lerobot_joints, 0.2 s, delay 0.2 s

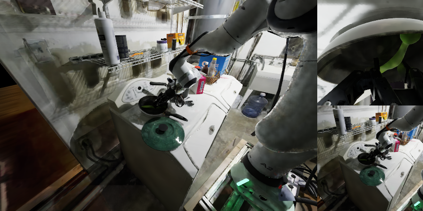R joints -25 15 27 -131 80 144 -131, 584 122 40, 37 66 -65, -89 46 -3, 35. Camera 79 477 478, 65 -49 -58, -60 -80 2
{"j1.pos": -25.2, "j2.pos": 14.7, "j3.pos": 27.4, "j4.pos": -130.6, "j5.pos": 80.0, "j6.pos": 144.0, "j7.pos": -131.0, "grip.pos": 39}

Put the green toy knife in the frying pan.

{"j1.pos": -25.4, "j2.pos": 12.1, "j3.pos": 27.4, "j4.pos": -131.7, "j5.pos": 79.4, "j6.pos": 143.8, "j7.pos": -128.7, "grip.pos": 40}
